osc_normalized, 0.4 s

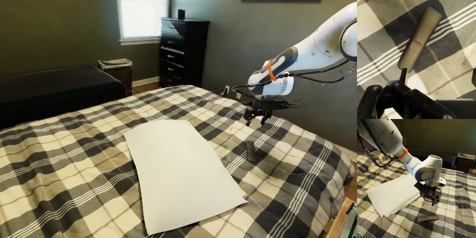R 559 -315 228, -1 0 -100, 44 90 0, 88. Camera 189 553 747, 65 -56 -51, -63 -78 6

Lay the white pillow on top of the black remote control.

[-0.033, 0.070, -0.112, 0.144, 0.018, -0.054, -0.99]
